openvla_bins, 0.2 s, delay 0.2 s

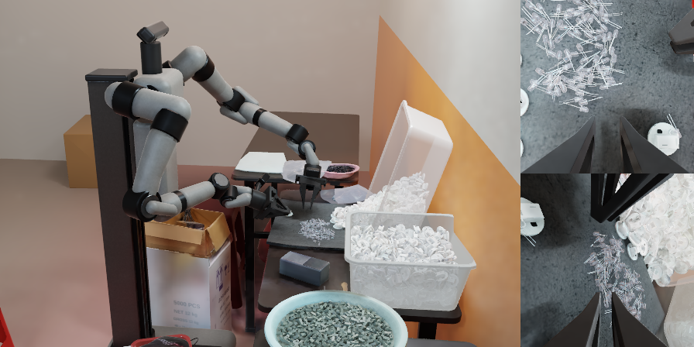R 82 120 1914, 87 35 35, 50 -58 -65, 9. L 153 105 1982, -16 95 -25, -99 -15 7, 20. Camera 830, 0 -94 -34

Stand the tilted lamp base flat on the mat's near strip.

132 132 121 145 133 139 25 136 129 124 138 125 125 59
